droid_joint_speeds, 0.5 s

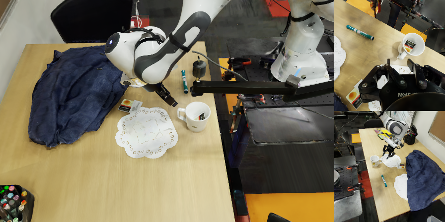R joints 36 43 -26 -102 20 108 -28, 485 118 118, -52 -8 -85, -41 90 16, 56. Camera 543 844 951, -4 -63 -78, -100 6 0

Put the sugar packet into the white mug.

[-0.09, -0.01, 0.02, -0.10, -0.04, 0.55, -0.58, 0.36]
